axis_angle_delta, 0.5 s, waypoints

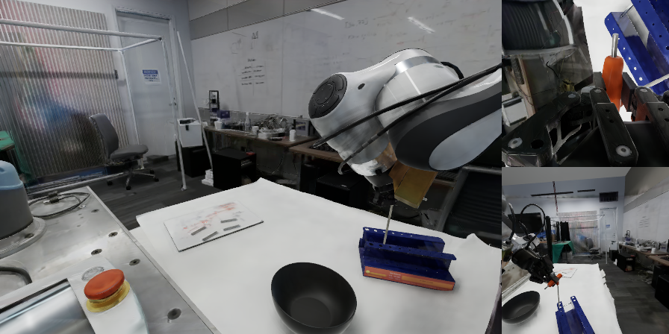R 481 -59 234, -14 -76 -64, 11 63 -77, 21. Camera 319 519 472, 72 -61 -32, -65 -76 -2

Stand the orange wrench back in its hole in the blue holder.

position: 1.2 0.2 0.0; rotation: -0.85 0.18 0.50 1.4; gripper: 0.0
